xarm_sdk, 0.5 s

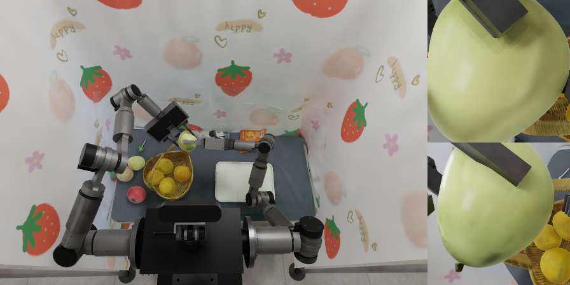R 403 22 342, 25 92 -31, 41 -39 -82, 91. L 405 41 342, -20 -54 -82, -53 76 -37, 70. Camera -94 -43 1296, 46 -3 -89, -2 -100 2
right.set_servo_cartesian([402.7, 21.9, 342.0, -110.6, -28.4, -4.9])
right.set_gripper_position(842)
left.set_servo_cartesian([404.6, 41.0, 342.5, -155.7, -26.1, -156.3])
left.set_gripper_position(646)

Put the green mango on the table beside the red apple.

right.set_servo_cartesian([407.1, -88.6, 331.2, -108.7, -23.4, -16.0])
right.set_gripper_position(850)
left.set_servo_cartesian([374.8, 151.8, 369.2, -160.3, -19.4, -176.2])
left.set_gripper_position(270)
